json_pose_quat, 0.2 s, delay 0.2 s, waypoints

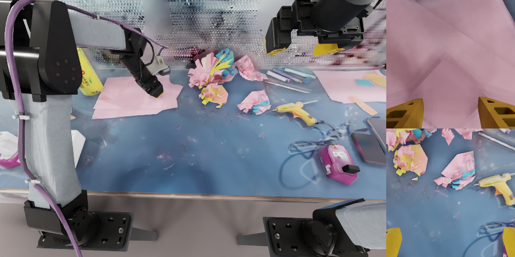R 323 -202 284, 47 1 -88, 1 -100 0, 87. L 484 182 26, 20 -25 -95, -73 -68 2, 45. Camera -17 4 461, 59 3 -81, 3 -100 -2
{"right": {"position": [0.323, -0.202, 0.284], "rotation": [0.002, -0.970, -0.004, -0.242], "gripper": 0.087}, "left": {"position": [0.484, 0.182, 0.026], "rotation": [0.073, 0.905, -0.394, 0.145], "gripper": 0.045}}

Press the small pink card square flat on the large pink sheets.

{"right": {"rotation": [-0.001, -0.970, -0.005, -0.244], "gripper": 0.088}, "left": {"position": [0.478, 0.189, 0.092], "rotation": [0.068, 0.906, -0.390, 0.150]}}
